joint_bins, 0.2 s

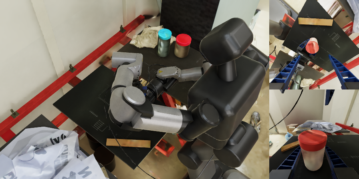R joints -36 -15 39 -66 61 -50 -11, 344 178 62, 0 100 -9, 100 0 0, 71. L joints 60 146 79 -109 -64 -75 84, 350 186 202, 0 0 -100, 75 67 0, 101. Camera -157 756 1295, 38 -46 -80, -77 -64 0

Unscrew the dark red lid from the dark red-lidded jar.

128 128 128 128 127 128 128 77 133 129 130 127 124 130 138 255
